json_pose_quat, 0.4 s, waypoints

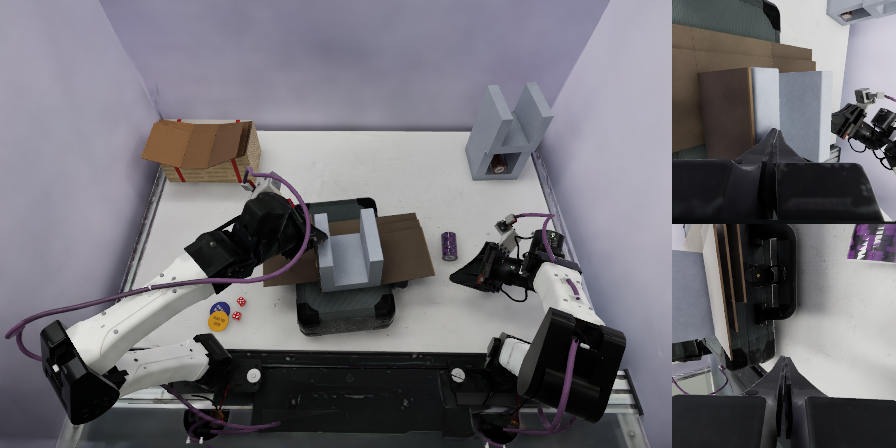R 201 -234 96, 48 70 -53, 2 -61 -79, 0. L 226 68 242, 68 -48 -55, 7 -71 70, 0. Camera -203 21 949, 54 2 -84, 0 -100 -2
{"right": {"position": [0.201, -0.234, 0.096], "rotation": [0.428, -0.869, 0.101, -0.228], "gripper": 0.000}, "left": {"position": [0.226, 0.068, 0.242], "rotation": [0.343, 0.863, 0.172, 0.328], "gripper": 0.000}}

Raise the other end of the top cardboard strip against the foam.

{"right": {"position": [0.206, -0.197, 0.092], "rotation": [0.450, -0.852, 0.110, -0.244]}, "left": {"position": [0.223, 0.072, 0.233], "rotation": [0.324, 0.873, 0.170, 0.321]}}
